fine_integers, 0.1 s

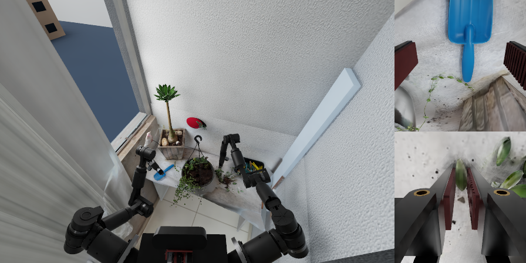R 626 -240 16, 0 0 -100, -99 15 0, 12. L 527 252 110, 19 -13 -97, 71 70 5, 83. Camera -128 -46 1254, 68 0 -73, 1 -100 1
62602,-24046,1638,-20438,23803,37,1155,52694,25167,10975,11354,26789,-680,8343

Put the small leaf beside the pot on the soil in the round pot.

62634,-24017,1639,-20453,23778,27,1284,52694,25168,10973,11354,26789,-682,8560
